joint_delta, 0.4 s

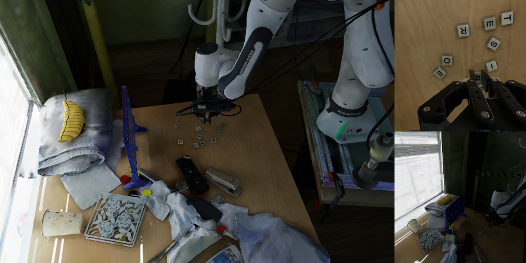R joints 1 23 -2 -137 1 159 82, 494 -10 46, -1 -1 -100, 99 12 -1, 17. Camera 483 876 1020, 4 -65 -76, -100 -6 0

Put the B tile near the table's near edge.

R465356491237494623411483
